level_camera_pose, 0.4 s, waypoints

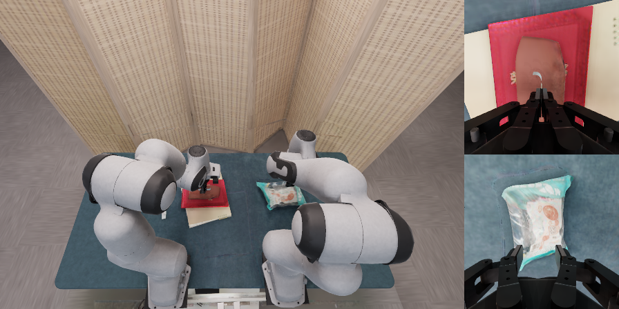R 268 969 525, 0 100 -1, 5 -1 -100, 42. L -132 1079 532, 0 100 -1, 3 -1 -100, 1. Camera 1159, 1 82 57, 100 -1 0
R567742381500600499505499400042 L467770383500600499503499400001

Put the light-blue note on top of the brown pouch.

R567742381500600500505500400042 L467773383500600500503500400000
